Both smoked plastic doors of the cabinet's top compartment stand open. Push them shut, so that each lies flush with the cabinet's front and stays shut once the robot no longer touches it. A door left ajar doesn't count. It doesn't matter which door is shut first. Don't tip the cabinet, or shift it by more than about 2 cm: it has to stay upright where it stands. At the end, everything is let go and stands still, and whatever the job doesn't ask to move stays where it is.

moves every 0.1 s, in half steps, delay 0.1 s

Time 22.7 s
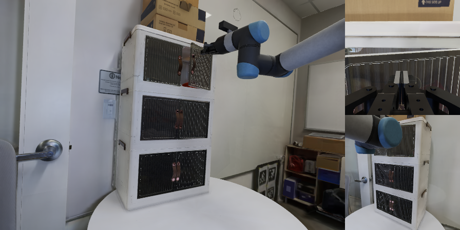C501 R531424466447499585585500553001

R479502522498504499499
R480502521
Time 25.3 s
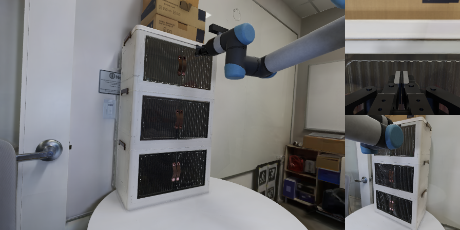C501 R525424473452500588588500548001

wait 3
R508492484
R517480466
R532460437500500500540
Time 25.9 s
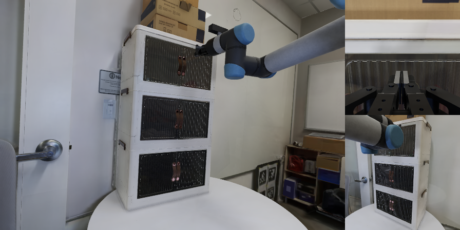C501 R526424473452500588588500548001

R547440414500500500540
R556428398500502500540
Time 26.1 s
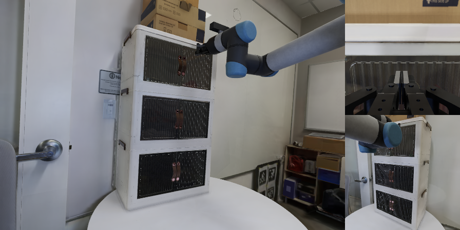C501 R527421469452500588588500548001

R561422390500502500540
R557432401500500500540
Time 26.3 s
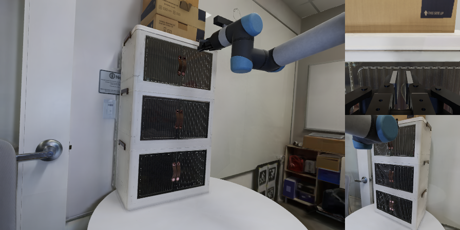C501 R530417463452500588588500548024

R549442417500500500540
R536460442500500500540
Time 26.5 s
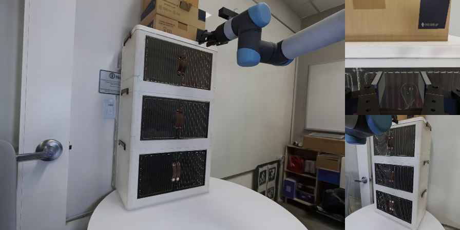C501 R533413457452500588588500548041

R523476463500500500540
R515486479500500500540
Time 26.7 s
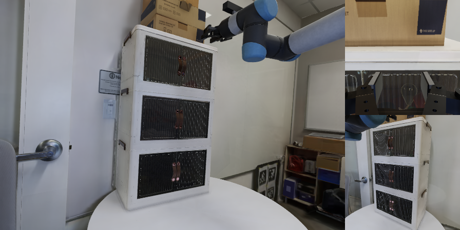C501 R535411454452500588588500548057

R510492487500500500528
R507496493500500500513
